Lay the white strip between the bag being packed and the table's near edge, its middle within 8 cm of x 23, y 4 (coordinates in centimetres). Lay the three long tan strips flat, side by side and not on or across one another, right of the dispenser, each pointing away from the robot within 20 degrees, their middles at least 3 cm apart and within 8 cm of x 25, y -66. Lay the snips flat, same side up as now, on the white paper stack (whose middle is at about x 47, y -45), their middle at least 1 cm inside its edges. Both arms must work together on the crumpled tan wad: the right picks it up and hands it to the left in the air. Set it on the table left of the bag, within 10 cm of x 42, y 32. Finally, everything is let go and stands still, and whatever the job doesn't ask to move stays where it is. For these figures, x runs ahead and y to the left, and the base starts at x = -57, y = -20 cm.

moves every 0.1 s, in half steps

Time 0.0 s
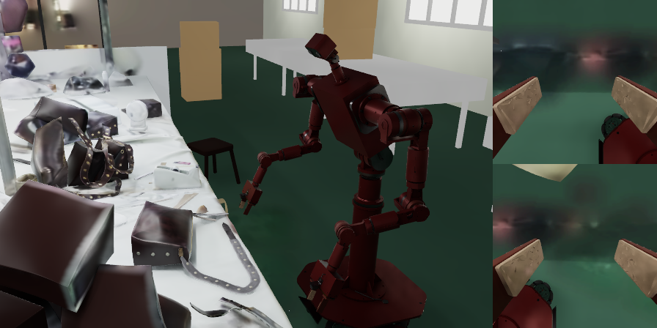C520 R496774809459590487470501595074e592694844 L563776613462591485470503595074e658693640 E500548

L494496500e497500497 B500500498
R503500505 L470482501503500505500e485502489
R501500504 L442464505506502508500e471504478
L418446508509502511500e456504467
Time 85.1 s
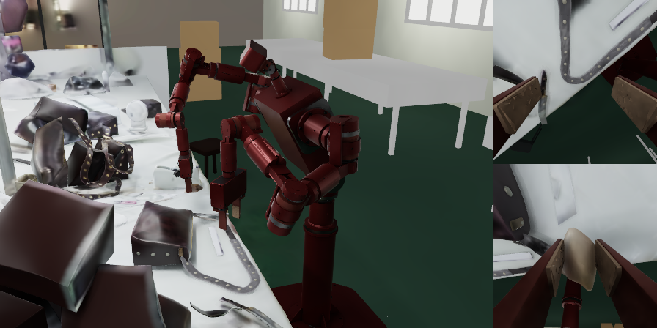C520 R442690687510599494501506600028e438583753 L487666565500600500546500589074e528620514 E478560

R464436497497576484490e499480538
R468434495497574482490e501482536
R470436495497566482490e501484534
R474442495497558484490e501488530
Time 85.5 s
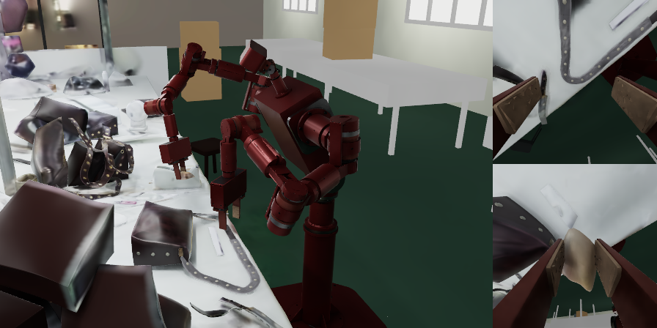C520 R435676686518597485553504585028e438579761 L487666565500600500546500589074e528620514 E478560

R478450497497548486490e503490526
R484460499498534488490e503492518
R490476498498520492490e500496510
R496492498500508498490e500500502
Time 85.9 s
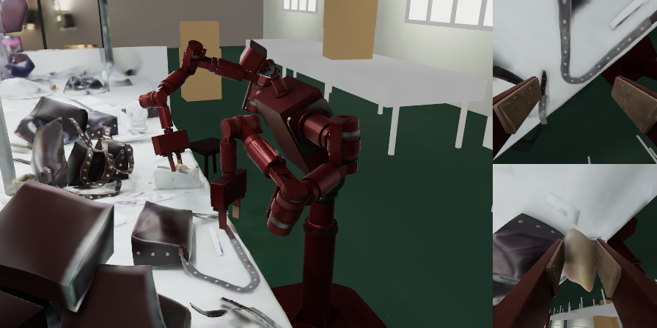C520 R432669685520596479571500571028e438578765 L487666565500600500546500589074e528620514 E478560

hold
hold
hold
hold
L488500510500500502500e492498506
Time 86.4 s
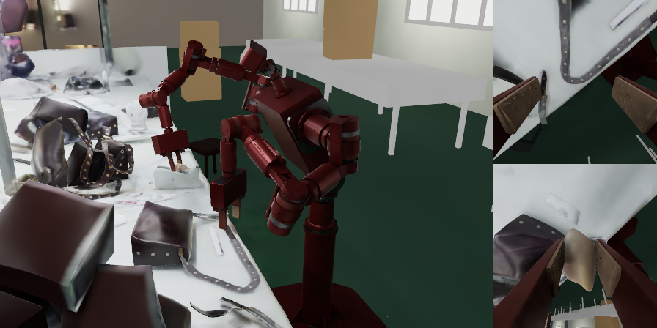C520 R432669685520596479571500570028e438578765 L487666566500600500546500589074e527620516 E478560

L456502544504500510500e469496521
L415504589509500520500e442490542
L387502632511500526500e418484565
L370498669515502531500e405480587
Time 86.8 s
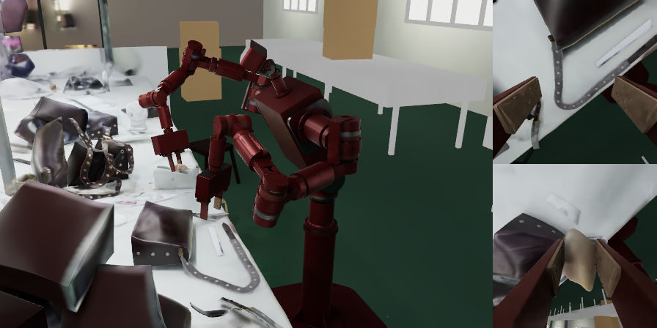C520 R432669685520596479571500571028e438578764 L468667588484598508545500589074e515618526 E478560

L371492700517508537500e403476605
L383484724519512539500e410472623
L408480737521518537500e420472633
L438478738521522535500e436474634
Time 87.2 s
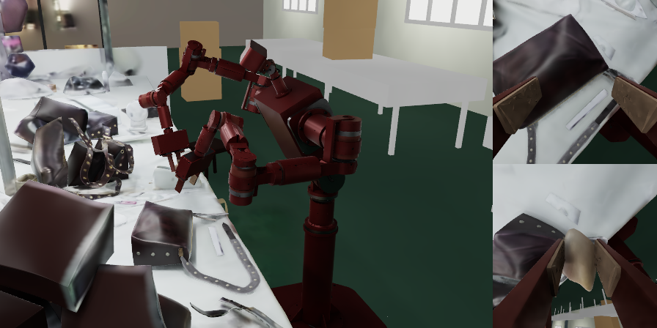C520 R432669685520596479571500571027e438578764 L444663637459588525553500585074e497612551 E478560

L469478723519524531500e454476628
L494482692515524526500e470480611
L507486646511520518500e483484585
L509492584506514510500e492492548
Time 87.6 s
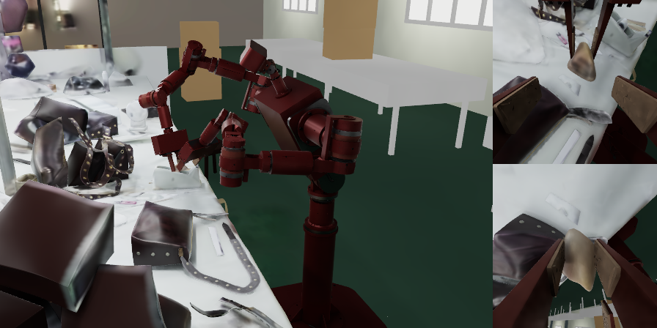C520 R432669685520596479571500570027e438578764 L443660674450576541565502576074e490608572 E478560

L505498530502506504500e499498516
L500500504
hold
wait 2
L486520512e498512514
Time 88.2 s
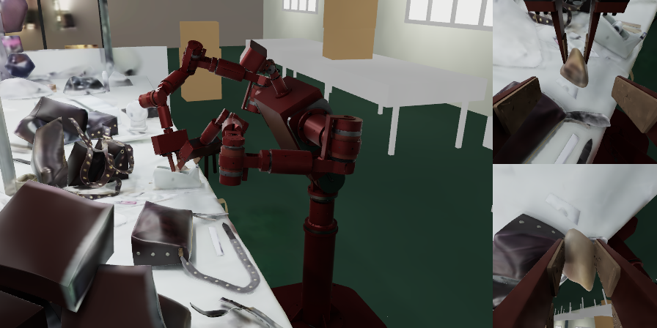C520 R432669685520596479571500570027e438578764 L442660676450575542566502575074e490609575 E478560

L463558533e495534538
L463564535e497538540
L487532516e499520520
L498506504
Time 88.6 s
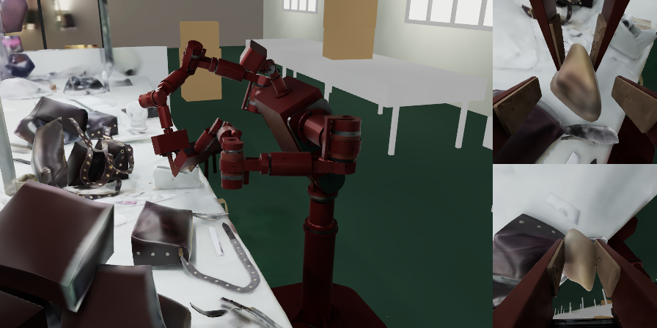C520 R432669685520596479571500570027e438578764 L436669681450576542566502575074e490614581 E478560

hold
hold
hold
L500500500500498500460
L500500500500498500460
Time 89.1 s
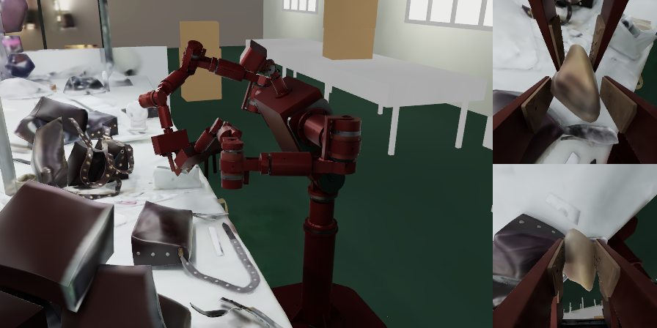C520 R432669685520596479571500570027e438578764 L436669681450576542566502575043e490614581 E478560

L500500500500500500465
L500500500500500500476
L500500500500500500481
L500500500502500500481
L500500500500500500481
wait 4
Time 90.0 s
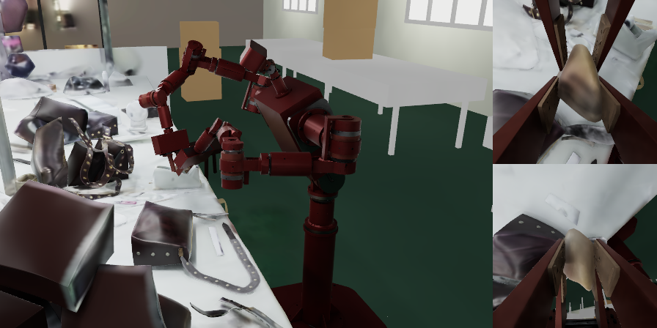C520 R432669685520596479571500571027e438578764 L436669680449576541565503576032e490614581 E478560

R500500500500500500522
R500500500500500500522
R500500500500500500506
hold
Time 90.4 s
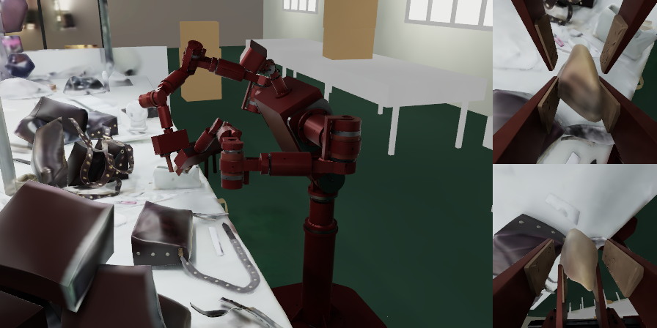C520 R432669685520596479571500570048e438577765 L436669681450576542566502575032e490614581 E478560

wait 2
R483472519
R465442535
R453440544500500500507
R448448550500500500507
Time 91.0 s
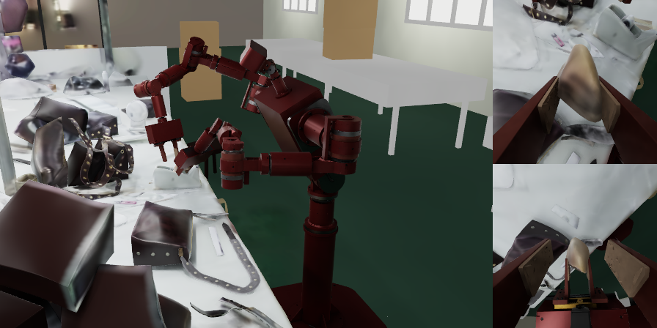C520 R424658692520596479571500571054e440574769 L436669680449576541565502576032e490614581 E478560

R469472529
R494494506
hold
hold
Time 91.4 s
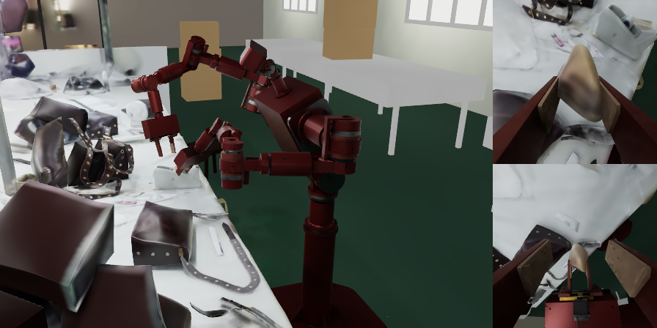C520 R421656695520596479571500570054e440574771 L436669681450576542566502575032e490614580 E478560

hold
L498502490e500502492
L487504464498498496490e501500474
L473506429496498494490e504498452
L464506397496496494490e509498426
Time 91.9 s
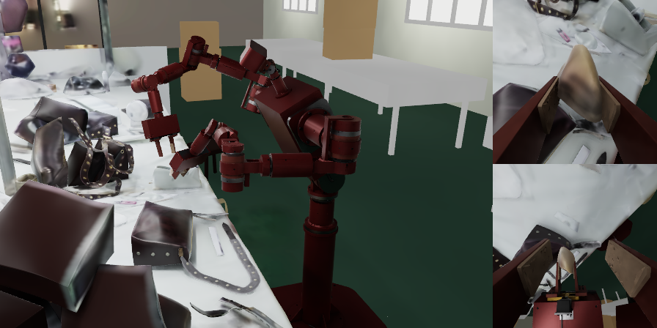C520 R421656695520596479571500570054e440574772 L432670670451578540565503576032e491614572 E478560

L461504367496494492490e517496407
L466504347496496492490e526496393
L472502331498496492490e540496382
L481498319500496492490e554496378
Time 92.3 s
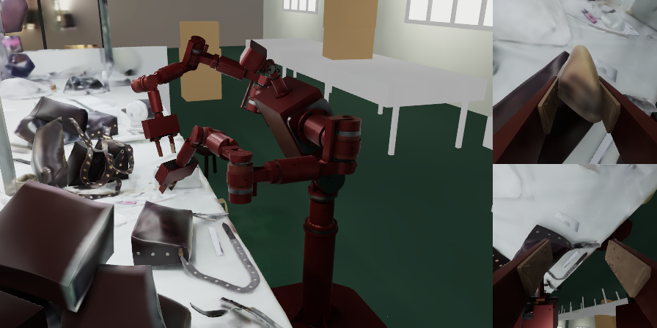C520 R421656695520596479571500570054e440574772 L426671636455582536564501576032e498613550 E478560

L495494316502496492490e566496378
L509488318504496494490e580496381
L522484325508496496490e592498387
L532482337510496500490e600500398
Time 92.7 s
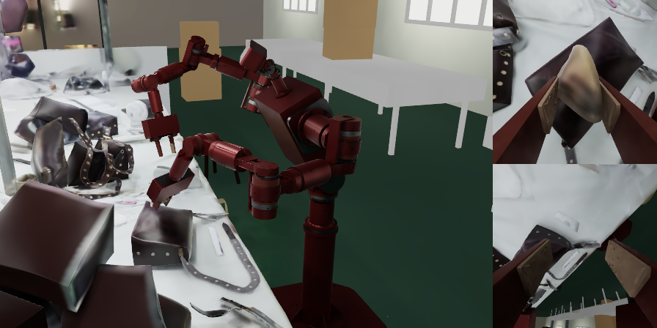C520 R421656695520596479571500570054e440574772 L429668598458582539564496577032e515612525 E478560

L540478350510498502490e605500410
L545476366510498504490e603500426
L546474386508498506490e598502440
L542476404508498508490e588502455
